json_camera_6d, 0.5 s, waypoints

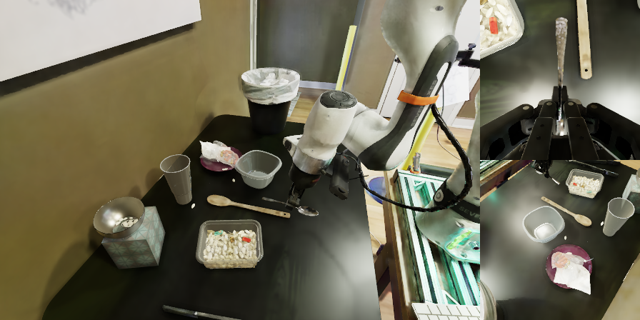R 148 133 687, -14 75 65, 39 -56 73, 6. Camera 641, -4 -80 -60
{"arm": {"position": [0.148, 0.133, 0.687], "rotation": [-0.909, -0.356, 0.215, 0.392, -0.561, 0.730], "gripper": 0.006}}

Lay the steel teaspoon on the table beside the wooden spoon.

{"arm": {"position": [0.146, 0.194, 0.718], "rotation": [-0.905, -0.358, 0.231, 0.406, -0.564, 0.719], "gripper": 0.000}}
